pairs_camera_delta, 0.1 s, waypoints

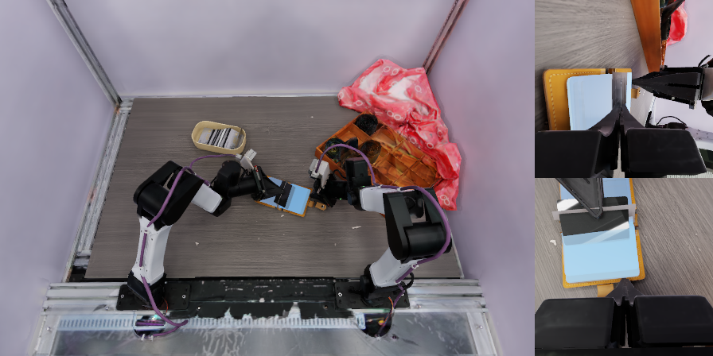R 146 54 1053, -75 -3 66, 41 -80 43, 0. L 42 39 1054, 89 -17 43, 35 -35 -87, 0. Camera 966, -2 -49 -87

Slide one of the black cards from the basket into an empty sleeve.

R: position x=+1 y=+7 z=+3 rotation rx=-1.3 ry=+1.0 rz=-0.1 | L: position x=+3 y=+0 z=+0 rotation rx=+0.6 ry=+0.1 rz=-0.7 grip=-1
